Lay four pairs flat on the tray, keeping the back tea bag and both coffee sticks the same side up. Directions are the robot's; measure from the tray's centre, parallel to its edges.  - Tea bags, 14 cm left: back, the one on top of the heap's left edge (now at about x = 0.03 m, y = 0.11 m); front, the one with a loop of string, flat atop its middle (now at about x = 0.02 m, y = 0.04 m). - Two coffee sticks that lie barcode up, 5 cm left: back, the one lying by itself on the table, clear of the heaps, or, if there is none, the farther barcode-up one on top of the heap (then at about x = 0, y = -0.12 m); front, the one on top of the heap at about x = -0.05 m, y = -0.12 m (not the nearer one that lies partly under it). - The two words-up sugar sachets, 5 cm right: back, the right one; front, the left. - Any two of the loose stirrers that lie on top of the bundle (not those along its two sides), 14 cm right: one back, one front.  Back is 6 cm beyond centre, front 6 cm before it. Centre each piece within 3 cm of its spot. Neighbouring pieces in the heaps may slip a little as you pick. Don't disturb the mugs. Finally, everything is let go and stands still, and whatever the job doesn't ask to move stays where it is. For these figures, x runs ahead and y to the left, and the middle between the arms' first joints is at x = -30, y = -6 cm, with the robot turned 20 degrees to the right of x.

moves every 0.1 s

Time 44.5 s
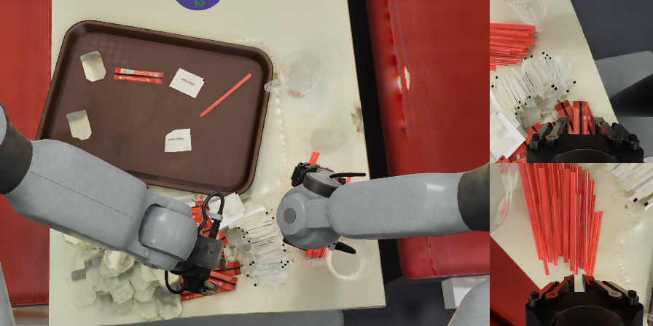C574 R533811332518587545407501536015e581676288 L486808282530595490473498404035e412669307

R502508500e507514498 L502508499
R501507500 L501506499
R500504500500501500485 L501503500500500500481
R500502500500500500485 L500501500500500500481
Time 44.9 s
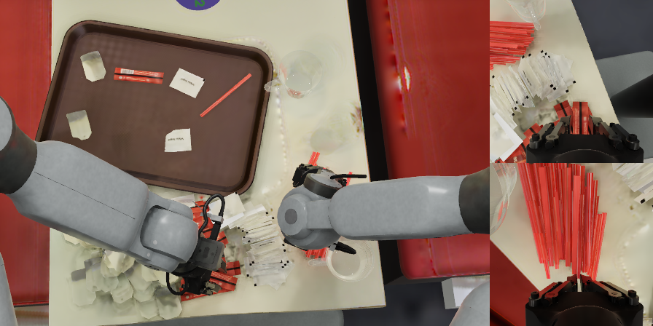C574 R534813332518587545407501536006e583680288 L486810282530595490473498404027e413671308

R499500500500500500493 L501501500500500500487
L501501500500500500492
L500500500500500500493
L500500500500500500493
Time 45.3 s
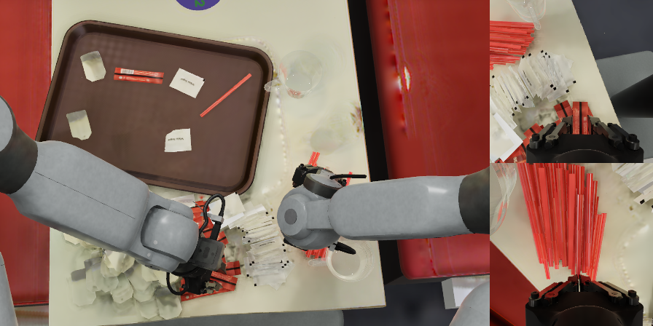C574 R534813332518587545407501536005e583680288 L486810282530595490473498404024e413671308

R497499501 L500495500
R494498502 L500491500
R493494503e504504498 L501479499
R495492502e507503496 L500473498
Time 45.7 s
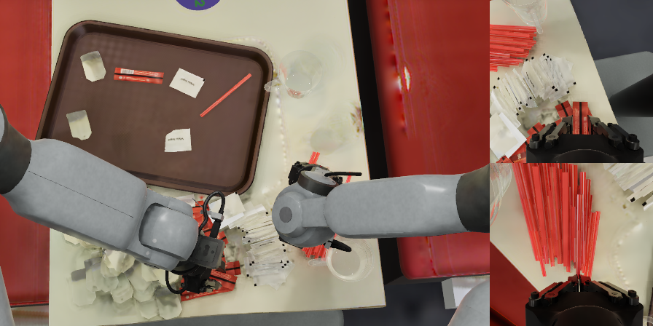C574 R532812333519587545407501536005e583680288 L486805282530595490473498404024e412667306

R497493501 L501474499
R499496499 L500485498
R499491500 L500494499e505490498
R500487500 L500498498e507493499
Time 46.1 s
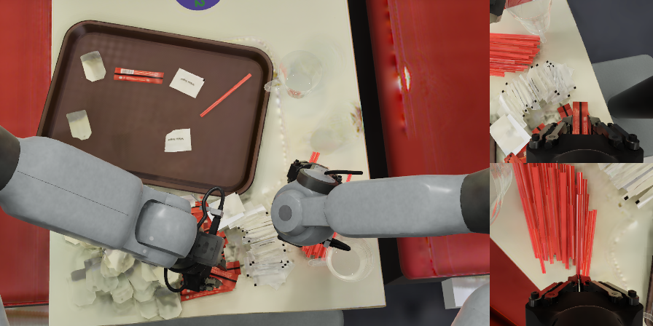C574 R532809333519587545407501536005e584680287 L486800282530595490473498404024e410662304

R500486501e512499492
R500488501e513502492
R499492499
R500494499
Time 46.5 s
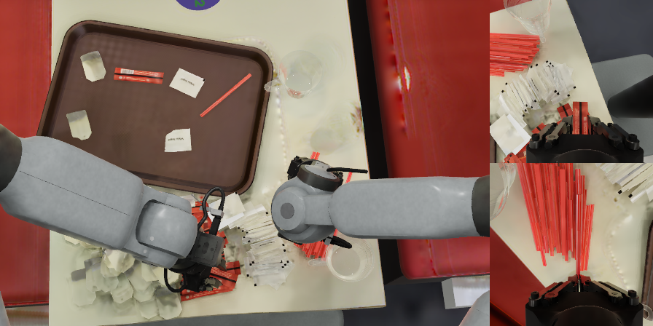C574 R531805333519587545407501536005e587679285 L486800282530595490473498404024e411661304

R500494500
R500493500
R500494500e508502495
R501494500e509503494
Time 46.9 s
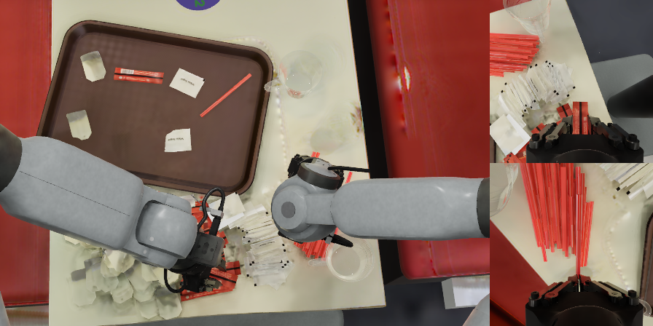C574 R532802333519587545407501536005e588679284 L486800282530595490473498404024e411661304

R500497499
hold
hold
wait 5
R498495501500500501504 L496495507500500500504
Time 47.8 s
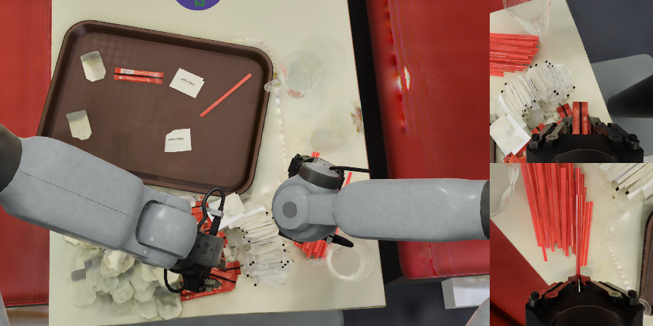C574 R531802333518587545407501536005e589679283 L486799282530595489473498404024e411660304

R496490503 L492489513
R490489508 L487489524500500498500
R485491511501500502500 L484493530
R481495513e493507506 L480497534501499499500
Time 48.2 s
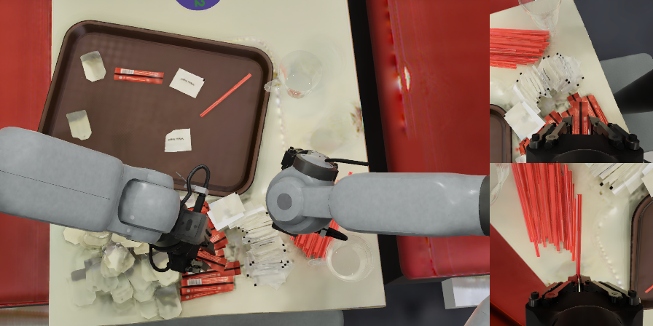C574 R527798336517588545407499536005e588679284 L481796290532594488471497404024e405656300

R481499512501500502500 L481497533501499498500
R480503511 L481499533
R481504511501500501500 L481500534500499498500
R481504511501499502500 L481500534e481505494
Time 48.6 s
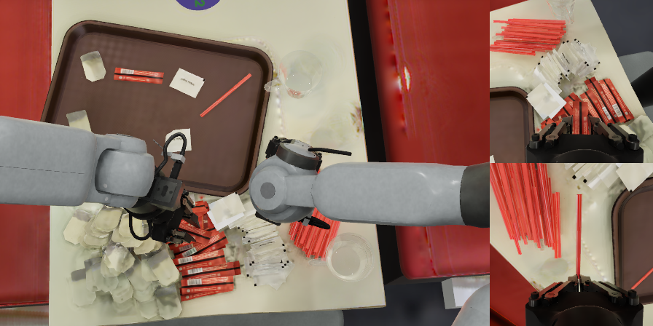C574 R520799341515587546407497536005e584682287 L474795302534593487471498404024e399655298

R481505510 L480501534501499499500
R482505511500500502500 L482502532500499498500
R480506511e489514508 L480503532500499498500
R481507510501500501500e489516507 L479504533
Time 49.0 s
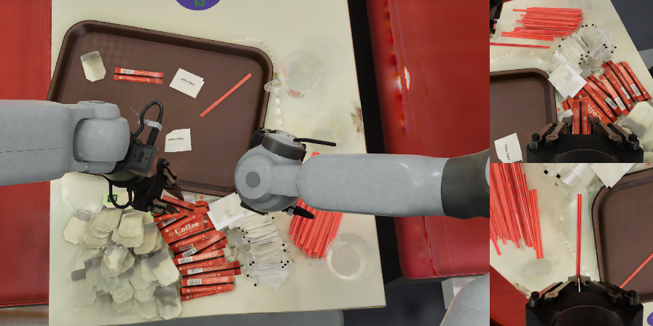C574 R513801345513587547407494536005e580686290 L467796314537592487471498404024e394657296

R481508509501500502500 L480505532500499499500
R481508509 L480505532500499498500e489513500
R481508511501500502500 L479506533e488515500
R481508510 L480506533501499498500
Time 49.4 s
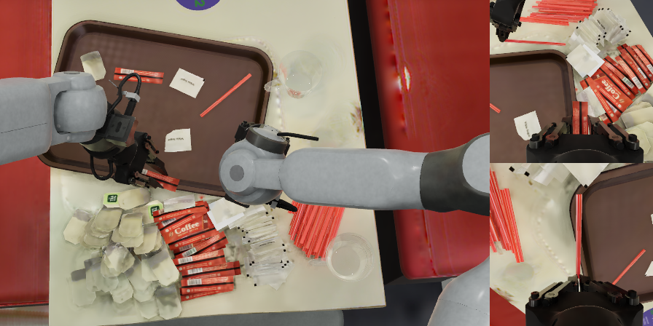C574 R507804350511587548407492536005e575690293 L460798326539591487471499404024e391662297

R482509510500500502500 L482506532
R481509510 L479509532500499499500
R482510510501500502500 L479510531500499498500
R482510509e489518504 L479511532
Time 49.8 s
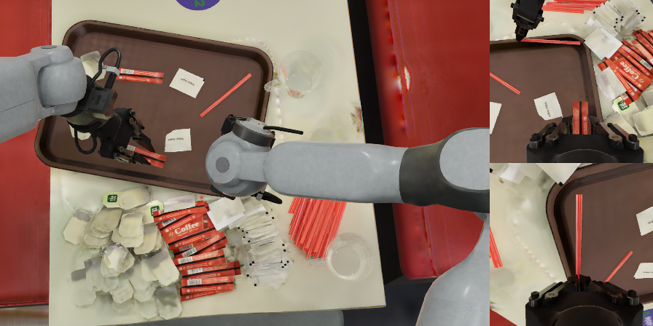C574 R500807354509587549407489536005e570694295 L453801338542590487472499404024e390667298

R483511508e490519503 L480511530500499499500
R488508504 L488508519
R490507503500500502500 L491509516
R491507505 L492510515500500499500
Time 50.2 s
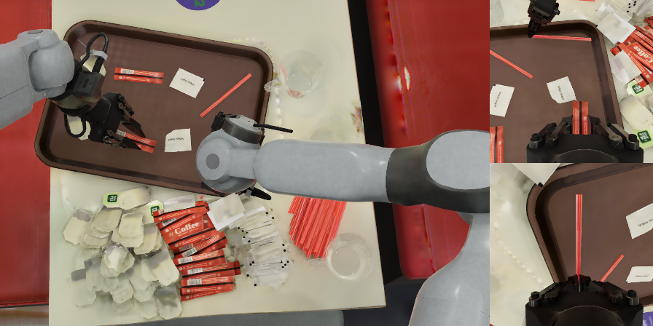C574 R496810356508587549407488536005e567699296 L449804345543589487472499404024e391672300

R492508505 L490510516e498517503
R493506504 L492507512
R494505503e499512499 L495507508
R495505502e500513498 L495509505
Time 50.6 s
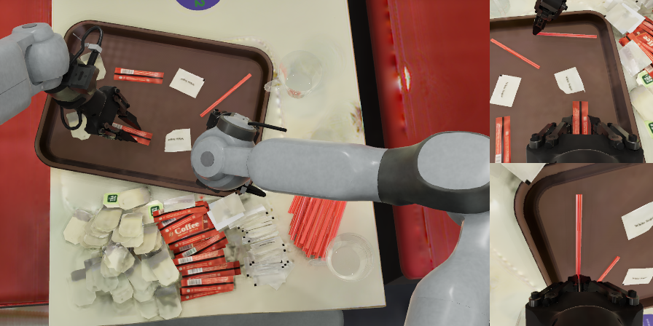C574 R494812358507586550407488535005e565702296 L447807350544589487472500404024e391677301

R496506500 L496509504500500499500
R498505501 L497506504
R497503501 L497505504
R497503501 L498505503
